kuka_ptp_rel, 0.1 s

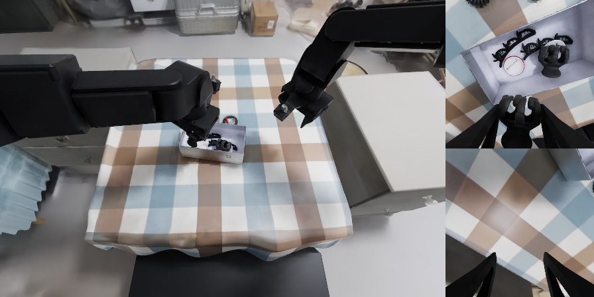R joints -84 30 107 -81 -28 68 28, 553 -167 125, -1 0 -100, 75 66 -1, 55. L joints 64 -28 -91 104 72 50 -81, 505 93 116, 0 2 -100, -46 -89 -1, 47. Torso joints 219. Base. Camera 216 24 545, 49 0 -87, 1 -100 0

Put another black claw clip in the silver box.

R: GRIP(56.5)
L: PTP_REL {A1 0.06, A2 0.85, A3 0.76, A4 -1.39, A5 0.68, A6 4.95, A7 0.21}
L: GRIP(27.3)
